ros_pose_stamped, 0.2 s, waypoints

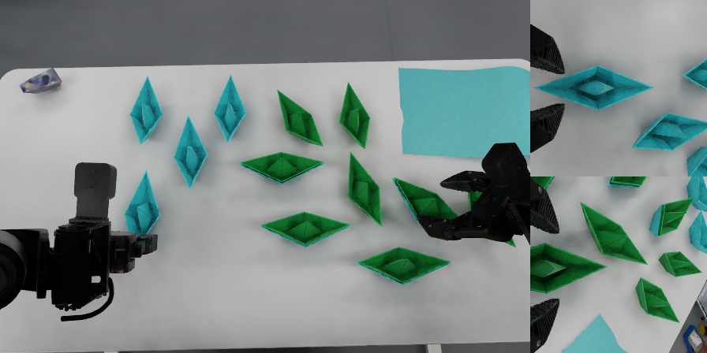R 468 -287 63, 42 51 -75, 76 -64 -1, 76. L 392 236 64, 41 -1 -91, -3 -100 0, 37. Camera 152 1 857, 42 1 -91, 1 -100 0
right_pose: {position: {x: 0.4683, y: -0.2869, z: 0.0632}, orientation: {x: -0.848, y: -0.394, z: -0.320, w: 0.152}}
right_gripper: {position: 0.0759}
left_pose: {position: {x: 0.3924, y: 0.2355, z: 0.0640}, orientation: {x: 0.977, y: -0.017, z: 0.211, w: 0.001}}
left_gripper: {position: 0.0372}

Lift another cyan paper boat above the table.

right_pose: {position: {x: 0.4763, y: -0.2293, z: 0.1124}, orientation: {x: -0.899, y: -0.254, z: -0.344, w: 0.097}}
right_gripper: {position: 0.0682}
left_pose: {position: {x: 0.3930, y: 0.2365, z: 0.0362}, orientation: {x: 0.979, y: -0.019, z: 0.205, w: 0.001}}
left_gripper: {position: 0.0294}
